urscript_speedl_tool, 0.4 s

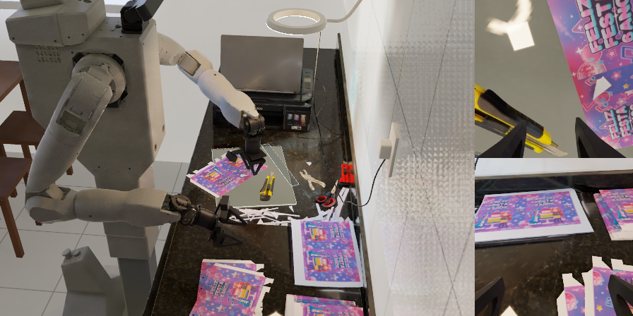R 12 1164 1289, 92 36 -12, -14 2 -99, 89. L 57 1253 1750, -2 100 0, -44 0 90, 43. Camera 1282, 0 56 83, 100 0 0

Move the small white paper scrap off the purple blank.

speedl(in_tool([0.000, 0.000, 0.000, 0.00, 0.00, 0.00]), a=5) # right
rq_move(3) # right
speedl(in_tool([0.035, 0.080, 0.008, 0.00, 0.00, 1.20]), a=5) # left
rq_move(168) # left
